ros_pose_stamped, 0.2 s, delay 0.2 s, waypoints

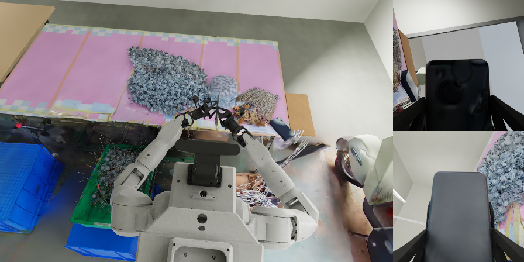R 627 -59 182, 74 68 4, 20 -16 -97, 70. L 663 -44 186, 43 -87 24, -23 16 96, 70. Camera -165 14 1214, 54 3 -84, 9 -100 2
right_pose: {position: {x: 0.6273, y: -0.0594, z: 0.1819}, orientation: {x: -0.664, y: 0.195, z: -0.372, w: 0.618}}
right_gripper: {position: 0.0701}
left_pose: {position: {x: 0.6629, y: -0.0443, z: 0.1864}, orientation: {x: 0.607, y: 0.098, z: 0.228, w: 0.755}}
left_gripper: {position: 0.0701}

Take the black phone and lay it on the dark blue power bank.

right_pose: {position: {x: 0.6279, y: -0.0591, z: 0.1819}, orientation: {x: -0.662, y: 0.199, z: -0.377, w: 0.616}}
right_gripper: {position: 0.0298}
left_pose: {position: {x: 0.6627, y: -0.0441, z: 0.1881}, orientation: {x: 0.604, y: 0.098, z: 0.229, w: 0.757}}
left_gripper: {position: 0.0900}
